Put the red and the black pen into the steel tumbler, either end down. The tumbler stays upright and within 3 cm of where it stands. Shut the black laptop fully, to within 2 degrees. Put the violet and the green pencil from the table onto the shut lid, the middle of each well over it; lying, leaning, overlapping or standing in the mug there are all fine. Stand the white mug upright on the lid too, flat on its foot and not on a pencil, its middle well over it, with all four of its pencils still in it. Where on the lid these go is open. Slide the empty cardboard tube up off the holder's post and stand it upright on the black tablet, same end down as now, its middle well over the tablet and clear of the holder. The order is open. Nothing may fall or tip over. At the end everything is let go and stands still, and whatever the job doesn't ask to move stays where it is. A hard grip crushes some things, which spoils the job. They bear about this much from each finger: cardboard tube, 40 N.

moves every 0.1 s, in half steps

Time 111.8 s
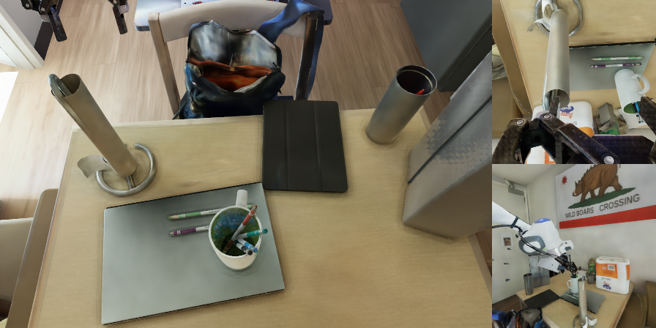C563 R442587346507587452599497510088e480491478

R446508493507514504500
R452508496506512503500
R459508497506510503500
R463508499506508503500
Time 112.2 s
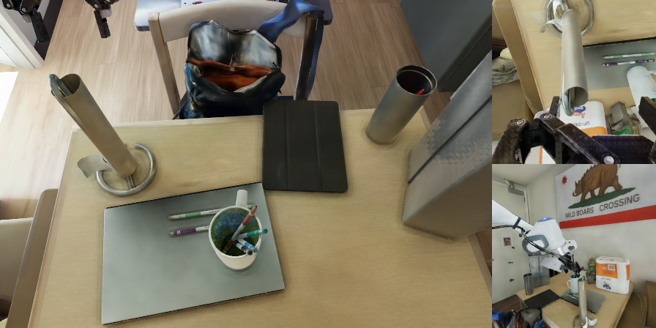C563 R437587344504588452600498504088e478491476

R467508500506506503500
R469508502506506503500
R470508503506506503500
R470510503506506503500
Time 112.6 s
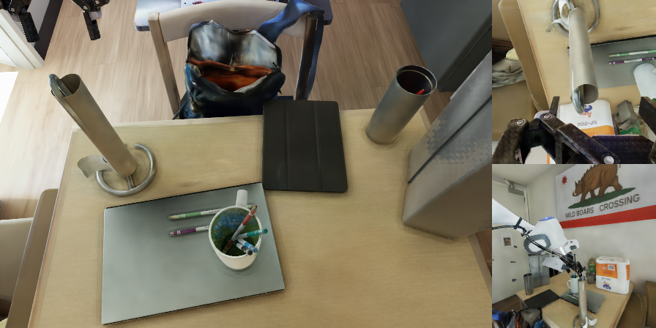C563 R433586343502588452600498501088e477492475

R477510505506504503500
R481510506506502503500
R487510507506500503500
R488510508506500503500
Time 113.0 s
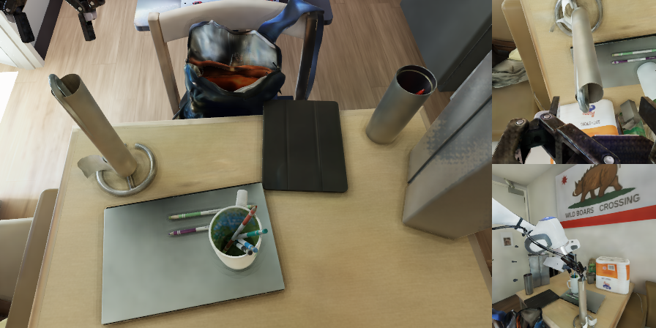C563 R432586343501588452600498500088e477492475

R490512510506500503500
R490512510507500502500
R491510508
R497506506
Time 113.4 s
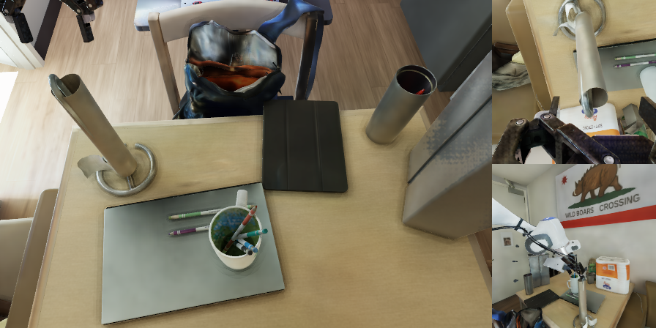C563 R430588344500589454600500499088e476492475

hold
R506500500
R507498499
R504500499
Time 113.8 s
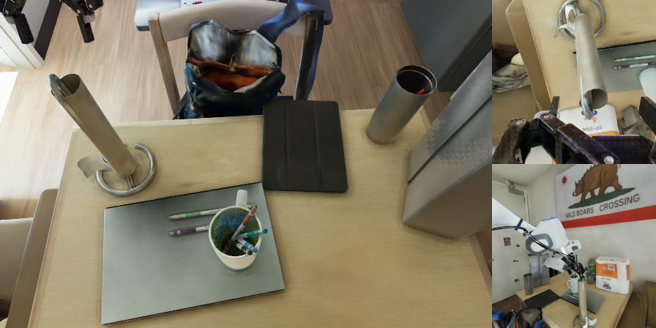C563 R431588344500589455600499500088e476493474

hold
hold
hold
R498524486
R498546472
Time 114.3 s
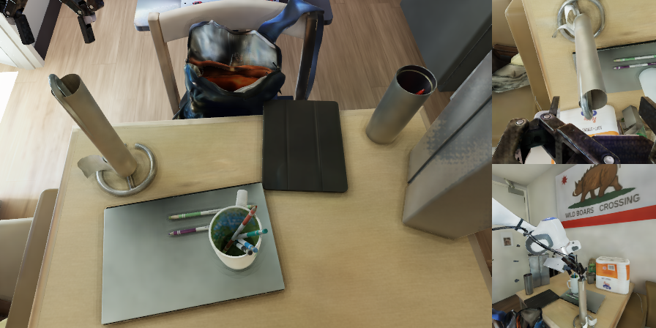C563 R431589344501589455600499500088e475493474

R497548467
R496552460
R494546456
R496538457494502503500
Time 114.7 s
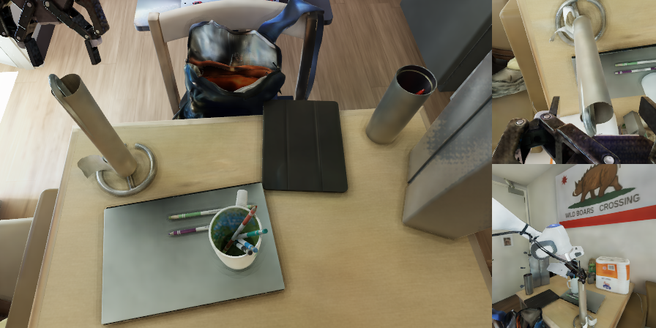C563 R431596340502590457600498500088e473496469

R498526463494502503500
R500520467496500504500
R501516472
R502514473496500504500
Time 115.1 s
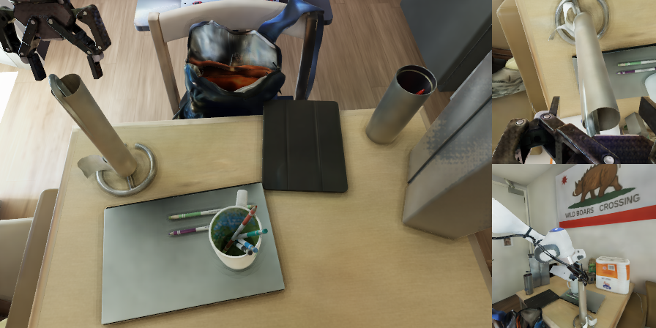C563 R430600337502590456600498500088e471498465

R501514475494502503500
R501514475494502503500
R499516476
R501514477
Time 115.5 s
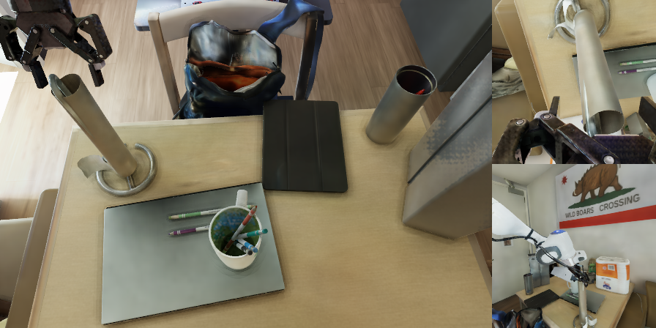C563 R430602335502590456600498500088e470499463

R501510480
R502504484
R502500487
R502498487
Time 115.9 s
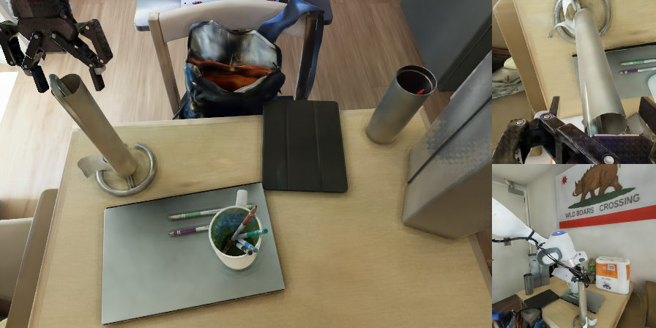C563 R430603334502590456600498500088e469500462

R503498489
R503500492
R499502496
R496502501
